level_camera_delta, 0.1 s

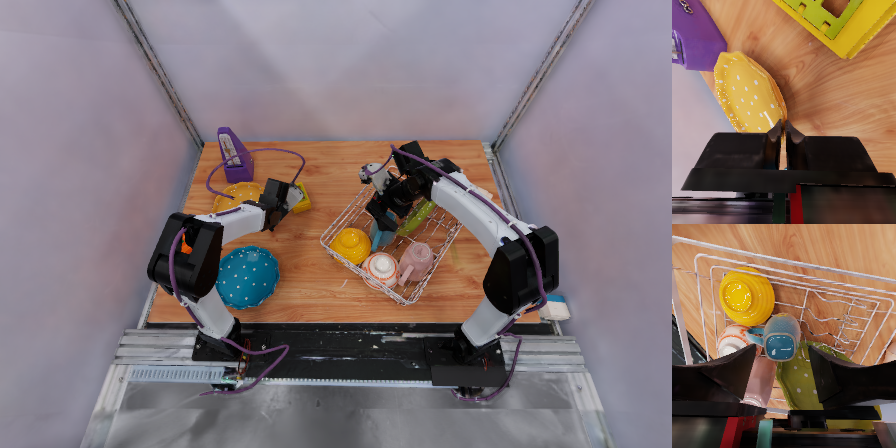R 132 712 448, -45 86 23, 47 1 88, 86. L -249 817 506, -22 77 59, 68 56 -47, 5. Camera 855, -1 86 51, 100 2 0

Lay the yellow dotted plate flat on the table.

R495509498500501502501 L500520495497501500495
